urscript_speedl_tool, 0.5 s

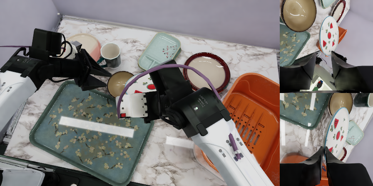R 46 534 172, -40 87 28, -12 -35 93, 7. L -121 537 262, 74 62 26, 49 -76 44, 42. Camera 751, -1 93 36, 100 1 0

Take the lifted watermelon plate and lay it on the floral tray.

speedl(in_tool([0.010, 0.011, -0.028, -0.02, 0.00, 0.00]), a=5) # right
rq_move(255) # right
speedl(in_tool([-0.006, 0.009, -0.012, 0.02, -0.05, -0.07]), a=5) # left
rq_move(134) # left
